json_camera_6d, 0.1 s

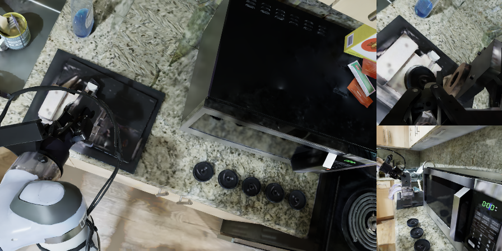R -262 -26 807, 17 -63 76, 93 -15 -33, 57. Camera 1006, 24 -21 -95
{"arm": {"position": [-0.262, -0.026, 0.807], "rotation": [-0.318, -0.763, -0.562, 0.932, -0.145, -0.331], "gripper": 0.057}}

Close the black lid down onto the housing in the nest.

{"arm": {"position": [-0.291, -0.033, 0.823], "rotation": [-0.654, -0.664, -0.362, 0.734, -0.440, -0.517], "gripper": 0.057}}
